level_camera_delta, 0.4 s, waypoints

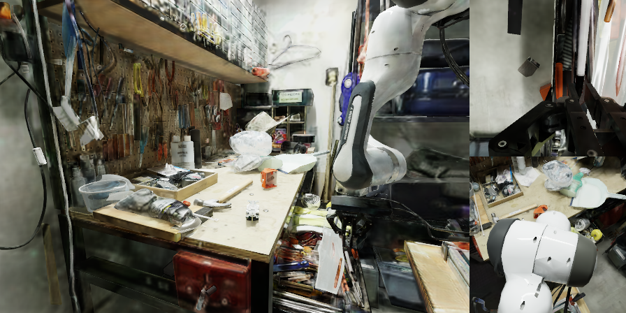R 353 398 663, 1 100 0, -94 1 35, 16. Camera 252, 0 17 99, 100 1 0

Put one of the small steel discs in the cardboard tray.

R428362478500468500501
